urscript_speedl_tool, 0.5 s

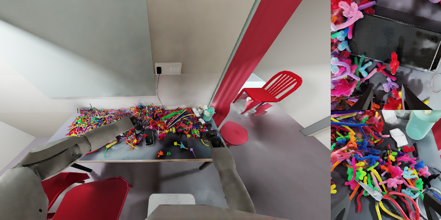R 358 745 428, 9 63 77, 99 -14 0, 89. L -225 789 459, 18 98 10, 42 2 -91, 34. Base. Camera 899, 0 73 69, 100 1 0

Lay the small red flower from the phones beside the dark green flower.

speedl(in_tool([0.000, 0.000, 0.000, 0.00, 0.00, 0.00]), a=5) # right
rq_move(2) # right
speedl(in_tool([0.013, 0.011, 0.012, -0.02, 0.02, 0.02]), a=5) # left
rq_move(158) # left
set_base([0.000, 0.000, 0.000])
